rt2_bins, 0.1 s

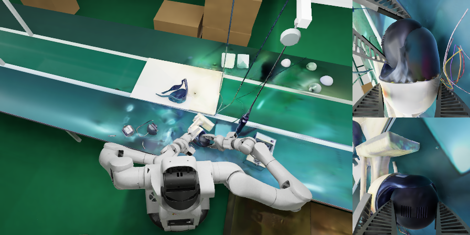R 332 -214 88, 42 55 -72, -60 -43 -68, 76. L 389 -133 93, 62 -51 -59, -25 58 -77, 104. Camera -195 17 1368, 49 -2 -87, -6 -100 -1

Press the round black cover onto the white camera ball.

0 128 128 128 128 128 128 106 128 128 128 128 128 128 40
